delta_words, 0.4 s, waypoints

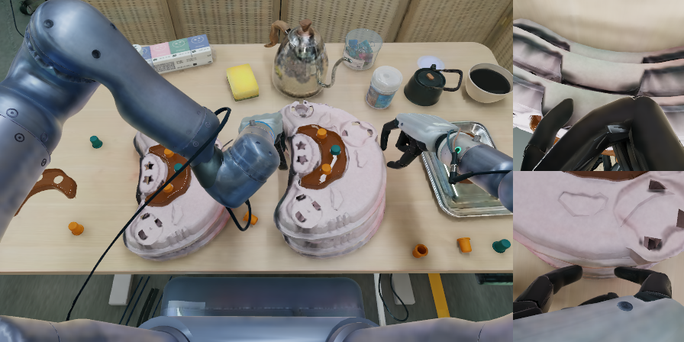R 265 590 392, -42 90 -7, -10 3 99, 34, tips 2 97 116, -10 124 142, -19 80 94, -33 81 77, -49 81 65. L 48 591 389, 60 78 -16, 0 20 98, 47, tips 16 90 120, 36 128 140, 34 77 90, 45 78 69, 61 79 61. Camera 700, -1 86 52, 100 1 0

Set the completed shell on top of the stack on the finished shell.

R left 19 up 8 near 4 tipnear 1 ccw 2 tipleft 2 open 6t500500500i500500500 L right 13 up 10 near 4 tipnear 1 cw 1 tipright 2 close 3t500501499i500501500r500500500
